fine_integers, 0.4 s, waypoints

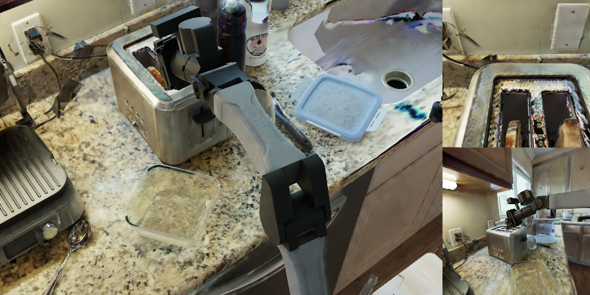R 580 -82 208, 92 -2 -39, -3 -100 -1, 18. Camera -186 355 1025, 51 -38 -77, -60 -80 0
58019,-8180,20812,26095,-418,17302,1762

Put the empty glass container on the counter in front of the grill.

48578,-8394,24467,26751,-858,16200,1720
